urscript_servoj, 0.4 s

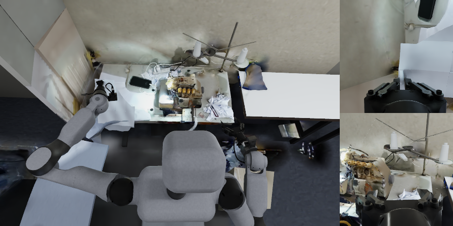R joints -98 63 72 135 37 -36 -25, 419 -327 324, 92 25 -29, 26 -96 0, 88. L joints 140 17 -105 -101 6 37 28, 666 456 379, 85 25 -46, -49 7 -87, 9. Camera -88 24 1335, 48 0 -88, 0 -100 0
servoj([-1.7103, 1.1026, 1.2518, 2.3481, 0.6544, -0.6209, -0.4352]) # right
rq_move(0) # right
servoj([2.4406, 0.2915, -1.8328, -1.7597, 0.1016, 0.6492, 0.4887]) # left
rq_move(230) # left

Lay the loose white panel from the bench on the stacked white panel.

servoj([2.6105, 0.5208, -1.8494, -1.4513, -0.0425, 0.6686, 0.3459]) # left
rq_move(255) # left
